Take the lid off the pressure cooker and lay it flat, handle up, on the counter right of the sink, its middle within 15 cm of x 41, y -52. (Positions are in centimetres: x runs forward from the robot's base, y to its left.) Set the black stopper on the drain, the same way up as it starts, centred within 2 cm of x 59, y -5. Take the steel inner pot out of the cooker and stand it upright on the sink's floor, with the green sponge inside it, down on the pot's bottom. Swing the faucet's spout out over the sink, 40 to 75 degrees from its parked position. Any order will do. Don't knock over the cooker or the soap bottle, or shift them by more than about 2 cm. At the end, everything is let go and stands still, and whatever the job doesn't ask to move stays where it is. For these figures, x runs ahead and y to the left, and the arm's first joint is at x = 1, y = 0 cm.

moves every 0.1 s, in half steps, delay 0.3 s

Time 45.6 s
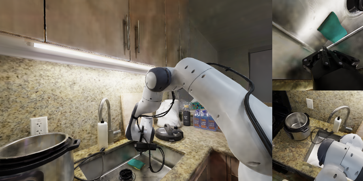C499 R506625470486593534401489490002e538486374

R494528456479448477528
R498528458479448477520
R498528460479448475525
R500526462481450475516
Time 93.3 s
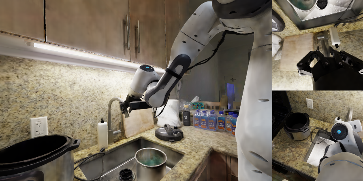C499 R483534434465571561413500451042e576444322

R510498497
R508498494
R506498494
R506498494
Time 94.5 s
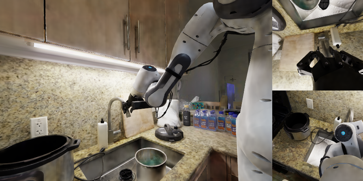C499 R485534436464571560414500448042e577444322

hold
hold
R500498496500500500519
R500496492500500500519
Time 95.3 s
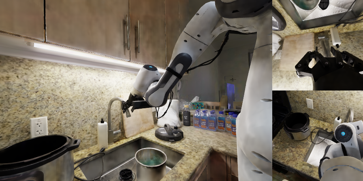C499 R486533435463571560414500448060e578444321

R522474455492502494500
R535466442489502491500
R542462434487502491500
R542460434489500491500
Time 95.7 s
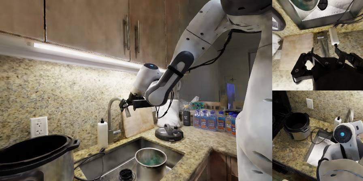C499 R486531432463571560415499448085e581444319

R541466440490500493500
R535474450492500492500
R530480460492500494500
R524484469494500494500
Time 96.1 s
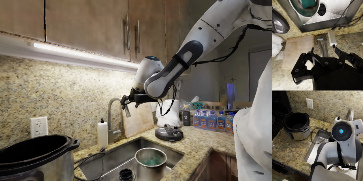C499 R489527426465575557415499448085e590445314

R521488475494502494500
R517488479496502494500
R515488483496502496500
R515488483496502496500
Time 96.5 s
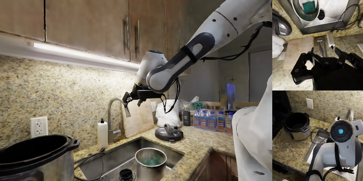C499 R493523419466578553415499448085e599447309

R515488483496502496500
R511488487
R508490492
R506494496
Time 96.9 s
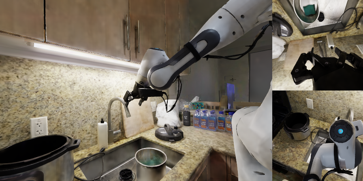C499 R495522416467579552415499448085e602448307

R506496500
R504496500
R504496500
R500494502
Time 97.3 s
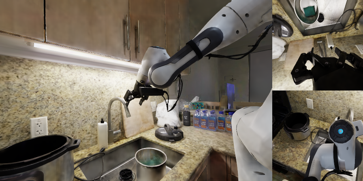C499 R496521415467579551415499448085e603449306

R500494502
R498494504
R498496504
R498498504
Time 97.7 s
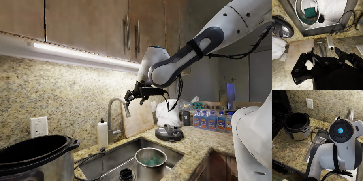C499 R496522415468580551415499448085e604449306

hold
hold
hold
hold
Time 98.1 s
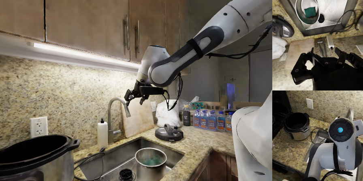C499 R496521415469580551414500448085e604449306

hold
hold
hold
hold
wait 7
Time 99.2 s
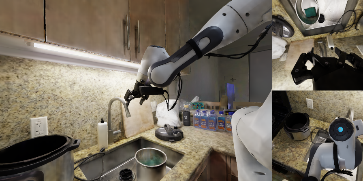C499 R496521415469580551414500448085e604449306

hold
hold
hold
hold
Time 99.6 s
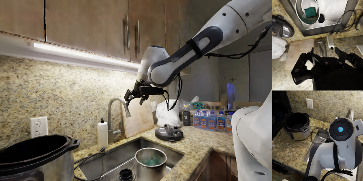C499 R496521415469580551414500448085e603449306

hold
hold
hold
hold
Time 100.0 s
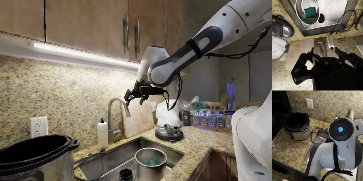C499 R496521415469580551414500448085e603449306

hold
hold
hold
hold
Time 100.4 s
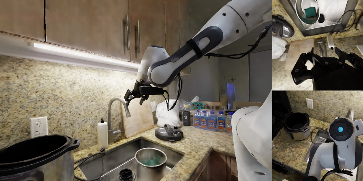C499 R496521415469580551414500448085e603449306

done
